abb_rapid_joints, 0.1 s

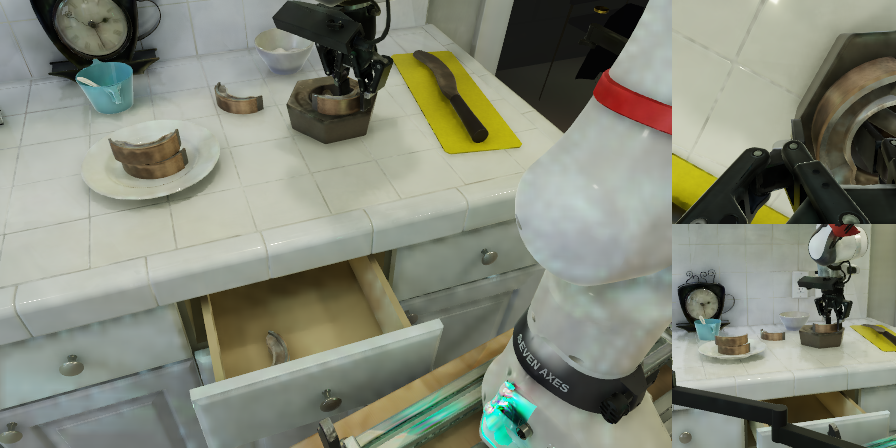R joints -4 3 0 -135 -10 140 75, 508 -48 282, 1 -10 -100, 95 31 -2, 42. Camera -130 374 714, 62 -38 -69, -51 -86 1
MoveAbsJ [-3.9,3.4,0.2,-135.1,-10.1,139.7,75.2], vmax, fine, tool0;
g_MoveTo 41.7;

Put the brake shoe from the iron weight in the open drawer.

MoveAbsJ [-4.0,4.1,0.1,-134.1,-9.8,139.1,74.2], vmax, fine, tool0;
g_MoveTo 1.8;
